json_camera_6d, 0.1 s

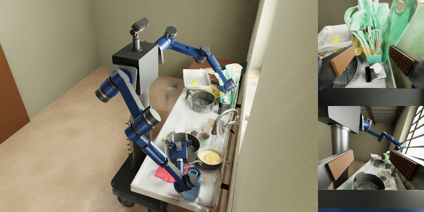R 120 169 1405, 6 -68 73, 98 -9 -17, 72. L 564 -156 2037, 30 -12 95, 94 20 -27, 70. Base. Camera 1397, 0 -83 -56
{"right": {"position": [0.120, 0.169, 1.405], "rotation": [-0.177, -0.730, -0.660, 0.982, -0.087, -0.167], "gripper": 0.072}, "left": {"position": [0.564, -0.156, 2.037], "rotation": [0.156, -0.973, -0.169, 0.941, 0.199, -0.275], "gripper": 0.070}, "base": [0.000, 0.000, 0.000]}

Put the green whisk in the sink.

{"right": {"position": [0.120, 0.169, 1.405], "rotation": [-0.176, -0.730, -0.661, 0.982, -0.086, -0.166], "gripper": 0.075}, "left": {"position": [0.584, -0.160, 2.061], "rotation": [0.151, -0.970, -0.193, 0.939, 0.202, -0.278], "gripper": 0.072}, "base": [0.000, 0.000, 0.001]}
